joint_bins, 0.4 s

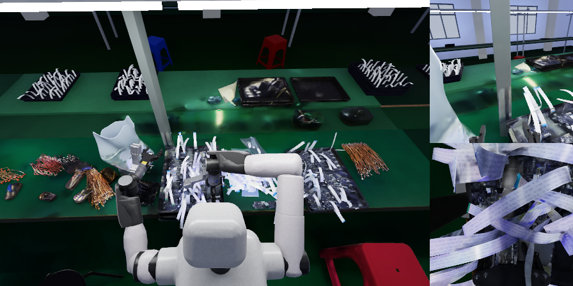R joints 118 8 -125 -91 79 54 48, 328 14 89, -20 1 -98, 98 0 -20, 52. L joints -11 25 -16 -107 -15 44 -29, 572 330 200, 94 -24 -24, -26 -97 -3, 70. Camera -99 20 1077, 63 -2 -78, -3 -100 0

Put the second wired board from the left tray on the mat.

131 127 125 128 132 125 126 108 128 128 128 128 128 128 128 255
